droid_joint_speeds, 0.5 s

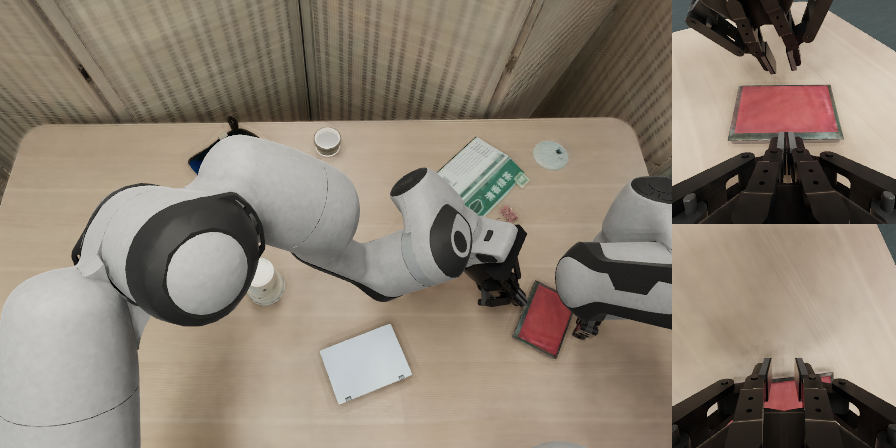R joints -73 11 46 -149 -30 138 75, 317 -423 46, -31 -7 -95, -83 50 24, 22. L joints -3 55 -48 -109 -31 156 67, 368 -316 40, -36 -67 -65, -88 47 0, 1. Camera 121 -3 880, 42 2 -91, 2 -100 -2

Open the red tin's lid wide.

[0.12, 0.10, -0.10, 0.02, -0.19, 0.01, 0.21, 0.99, -0.06, 0.07, 0.02, 0.05, 0.01, 0.04, 0.01, 1.00]
